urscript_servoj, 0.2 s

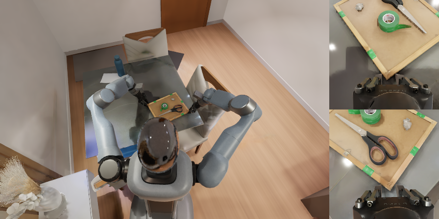R joints 51 56 -119 77 81 -12 -35, 575 -191 17, 14 38 -92, 93 -37 0, 30. L joints 138 69 -63 -51 -70 -7 58, 624 147 19, -1 -41 -91, -99 9 -4, 31. Camera -192 -31 1198, 55 3 -83, 4 -100 0
servoj([0.8954, 0.9815, -2.0855, 1.3470, 1.4183, -0.2173, -0.6137]) # right
rq_move(180) # right
servoj([2.4033, 1.2020, -1.1058, -0.8946, -1.2275, -0.1211, 1.0134]) # left
rq_move(178) # left

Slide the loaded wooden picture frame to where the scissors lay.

servoj([0.8740, 1.0098, -2.0699, 1.2792, 1.4120, -0.1880, -0.6571]) # right
rq_move(187) # right
servoj([2.4085, 1.2138, -1.1160, -0.8752, -1.2402, -0.1087, 1.0119]) # left
rq_move(187) # left
